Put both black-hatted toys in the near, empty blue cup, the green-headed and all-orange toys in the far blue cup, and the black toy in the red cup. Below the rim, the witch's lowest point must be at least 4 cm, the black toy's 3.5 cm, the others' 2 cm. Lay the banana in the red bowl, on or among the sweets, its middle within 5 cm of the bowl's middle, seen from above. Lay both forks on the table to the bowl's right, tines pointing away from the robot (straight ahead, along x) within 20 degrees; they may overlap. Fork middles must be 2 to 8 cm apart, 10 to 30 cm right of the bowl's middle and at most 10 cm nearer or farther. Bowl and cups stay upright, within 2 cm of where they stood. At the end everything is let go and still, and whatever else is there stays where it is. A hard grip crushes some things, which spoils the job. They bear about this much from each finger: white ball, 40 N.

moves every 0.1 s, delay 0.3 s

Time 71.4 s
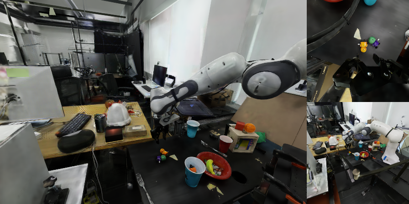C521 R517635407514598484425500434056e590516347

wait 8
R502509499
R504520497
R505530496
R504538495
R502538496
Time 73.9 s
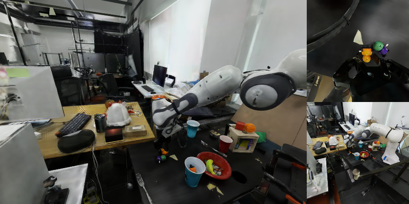C521 R522651403516597483425500434056e590525347

R493503504501500501460
R494500504501500501460
R497498502500500500460
R500497501500500500468
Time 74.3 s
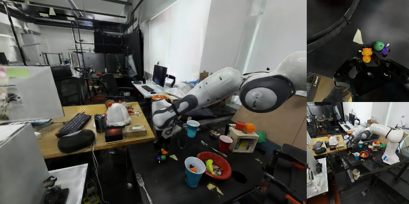C521 R521652403515597483425500434048e590527347

R502498500500501499471
R503498499499501499471
R503498499499501499471
R503498499
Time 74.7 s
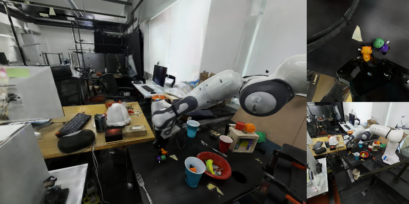C521 R519653404514598485425500434030e591529346

R502498500
R502498500
R501498500
hold
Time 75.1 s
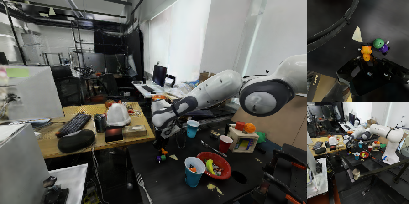C521 R520653404514598484425500434030e591529346

hold
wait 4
R500486499
R501473499
R506456503502501501490
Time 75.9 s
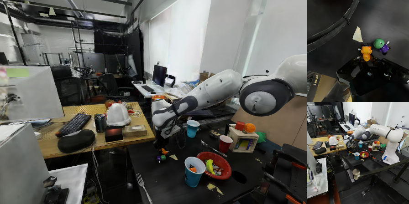C521 R520652404514598484424500434030e591529347

R513444506503502502490
R522437511505503504490
R533434514506504505490
R542430517508506506490
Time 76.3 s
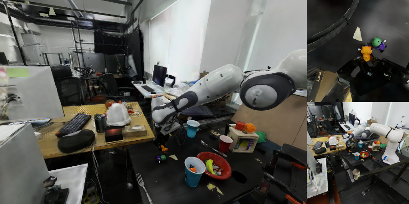C521 R519646406513598485424500435030e590522347

R548427518509506507490
R551425518509506507490
R551424517510506508490
R552426519511507509490
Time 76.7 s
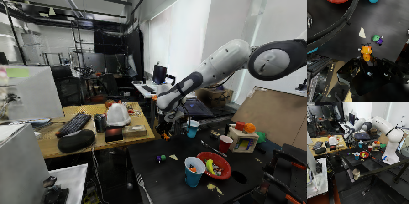C521 R523627414507599492421501439030e592499348

R554430521512507510490
R560444528515508511490
R565457534517509512490
R569476539520510512490
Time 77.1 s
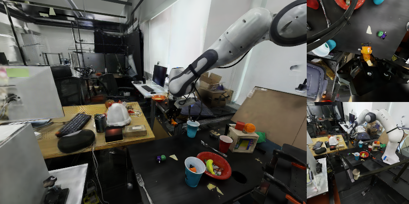C521 R535604424500600502416501446030e600477345

R571489542521510511490
R570497544522510510490
R568500546522510509490
R562511544522509508490
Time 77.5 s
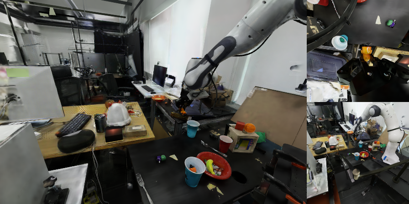C521 R553591437491597520410500457030e610464343

R556521543521508506490
R537536530515505504490
R519547518510501502490
R504546510506499501490
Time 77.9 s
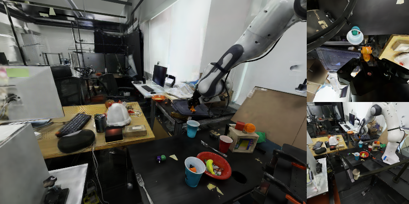C521 R573592451486590542405499470030e615463347

R496539508505498500490
R494529510505498500490
R494522511505498500490
R496517511505498501490
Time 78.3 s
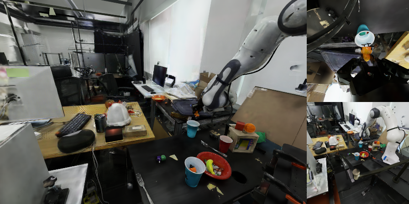C521 R582604455487586549403499474030e616471354

R497514511504498501490
R498510510504498501490
R499506510504498500490
R498503509504498500490
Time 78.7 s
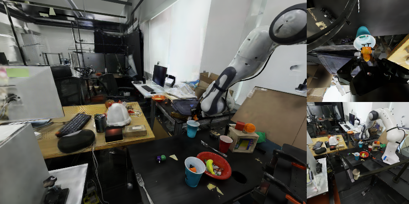C521 R581611455486586549404500474030e614477357

R498501508504498500490
R498501508504498500490
R498502507504498500490
R499502506503498499490
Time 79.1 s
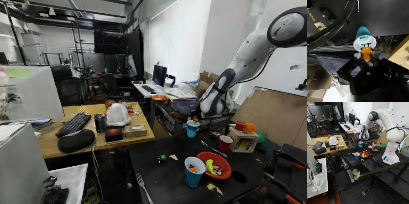C521 R581612455486586549403499474030e614478358

R500503504
R500501503
hold
hold
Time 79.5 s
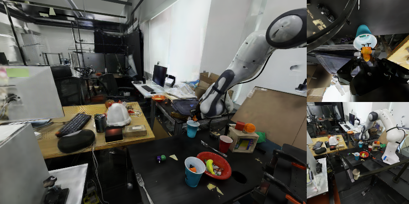C521 R580613457486585551404500473029e614479359

hold
hold
hold
hold
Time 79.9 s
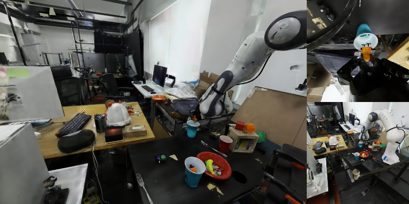C521 R580613458486584552404501472029e613481359

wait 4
R500509498
R501519498
R501529498
R501537500
R500536504
R499533506
R498527508
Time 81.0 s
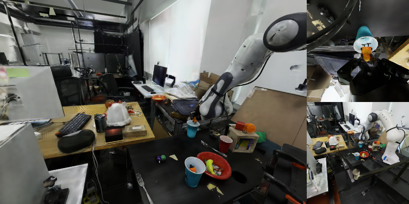C521 R580617456486585551404501472029e613483360

R498521508502501502490
R498517508502501502490
R499514507501501502490
R499510507
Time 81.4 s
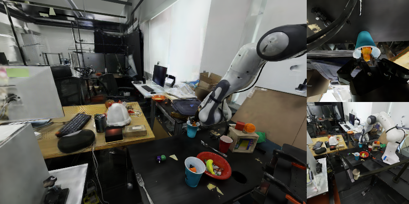C521 R581626455487585551404502471029e612489362

R499506507
R499504506
R499503505
R499503504
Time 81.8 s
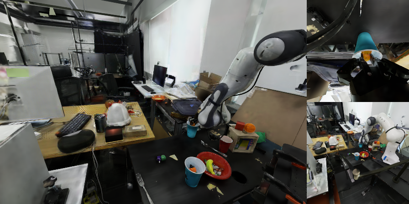C521 R581629456486585551404502471029e611493363

R500503503
R500503502501501501514
R499502501501500501507
R499501500501500501507
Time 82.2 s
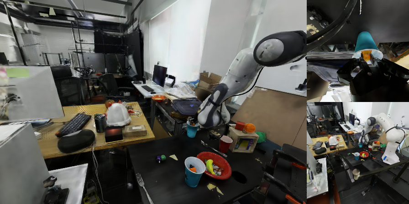C521 R580629457486585551404501472029e612493363

hold
hold
hold
hold
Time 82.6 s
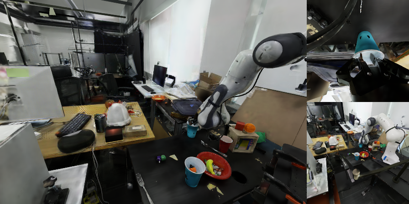C521 R580630457486584552404501472036e612495364

R500484500
R500469500
R501443499
R503421496
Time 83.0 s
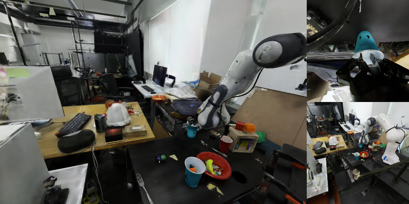C521 R580630457485584552404500472036e612494364

R490425473493490496500
R477438449488479493500
R463461427484469490500
R456479415483462489500
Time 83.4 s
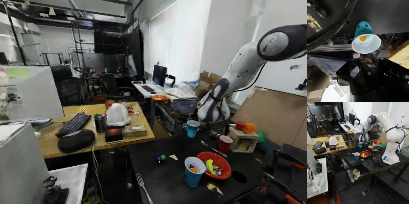C521 R578617461483582555404499472036e614487362

R454490411484459487525
R454495413485457485524
R454502416487457484522
R453507419489457483512
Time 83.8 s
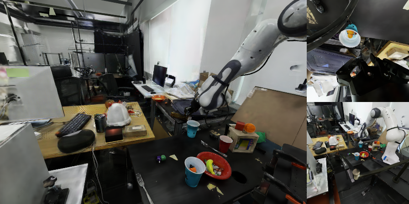C521 R563605446475589538415499447037e619472357

R454519425491459483500
R455531431493460483500
R456545438494463484500
R456557443496464484500
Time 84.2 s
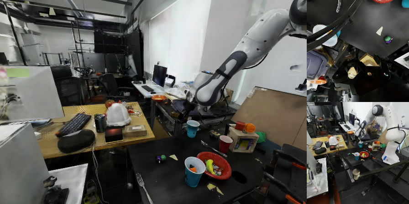C521 R546606422476596516444500417061e619468354

R460558452497468486500
R465555460498472487500
R473545472499478489500
R479536481500481490500
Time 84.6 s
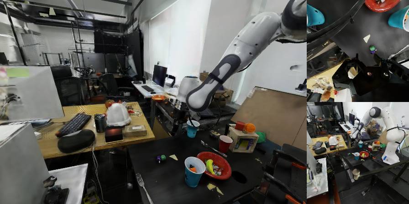C521 R532616403486599503477500403061e611474353

R486526488501485492500
R490520491501487493500
R493515493501490493500
R496512493501491494500
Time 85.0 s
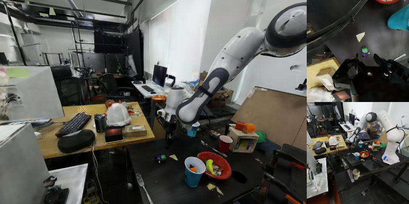C521 R523629392494600499498499400061e602485352

R498508495501493495500
R501506496501494495500
R503504498501495495500
R504503498501496496500
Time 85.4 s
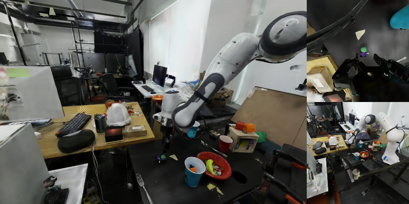C521 R519633390497600499505499400061e599489351

R504502498501496496500
R504502497501496496500
R502501497501497496500
R501500497500498498500
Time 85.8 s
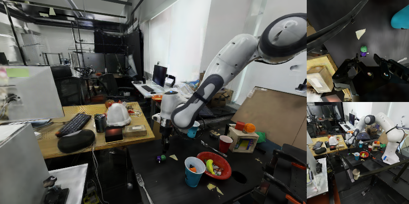C521 R519634390497600500506500400061e598490351

R500500499
hold
hold
hold
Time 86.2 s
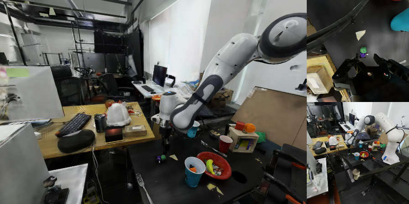C521 R520634389501600501509501400061e596490350

hold
R499500498
R499500498
hold
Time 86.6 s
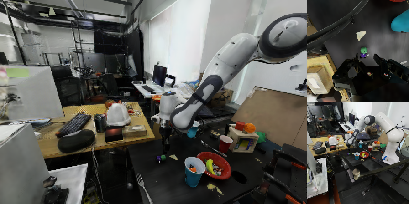C521 R520634390501600501510501400061e596490350

hold
R499511499499503500500
R499522499500505500500
R499532500500505500500
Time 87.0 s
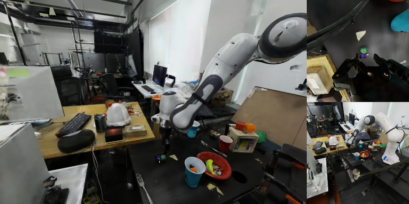C521 R520634390501600500509500400061e596491350

R498539501501506500500
R496537503501505501500
R494533504502504501500
R493526504503503502500
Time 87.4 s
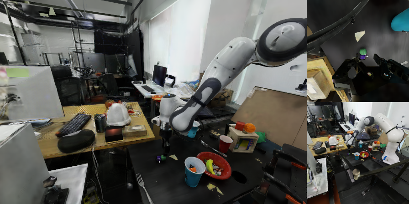C521 R521639389502600498507498400061e596494350

R492520505503503502500
R493515504503503501500
R493512504503502501500
R493508504504502501500
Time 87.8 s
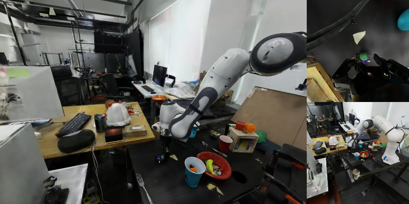C521 R522649389502600497505497400061e594502351

R494505503504502501500
R494503503503502501500
R495502503503502501500
R496501503503502501500
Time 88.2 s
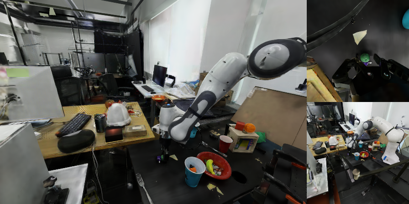C521 R521652389501600497505497400061e594505352

R497502503503502501500
R497502502503502500460
R498501501502502500460
R498501500501501500460
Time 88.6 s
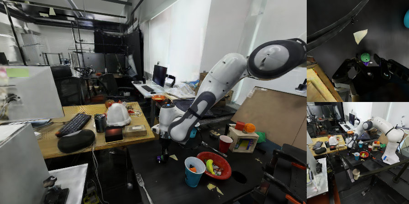C521 R520652389501600498505498400061e594505351

R499500500501500500460
R500500501500500500463
R501500501500500500467
R501500501500500500467
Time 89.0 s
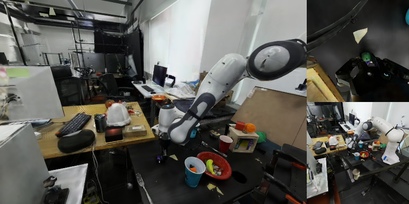C521 R520652389501600500503500400036e593506350

R501485501500500500467
R501470501
R511447509500500497490
R522427516499500495490
R539416524499500490490
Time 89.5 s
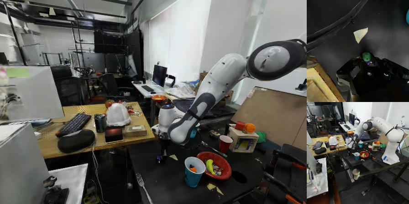C521 R519652390500600500503500400033e593504350

R551411529498499488490
R558412530498498487490
R560415528497497487490
R561420528497497486490
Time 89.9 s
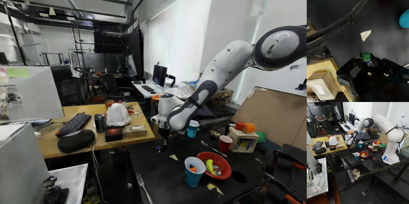C521 R521636398504600503501503400033e595495350

R561424528497497486490
R564436533497497485490
R568447539497497483490
R571465547497497482490
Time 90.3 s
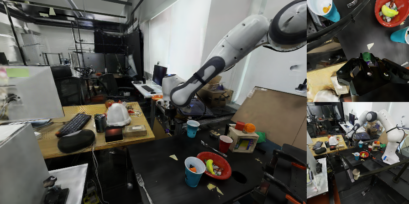C521 R534612411515599503500503400033e602480350

R572480555497497481490
R572491560498496481490
R570498563498496481490
R567505564498497481490
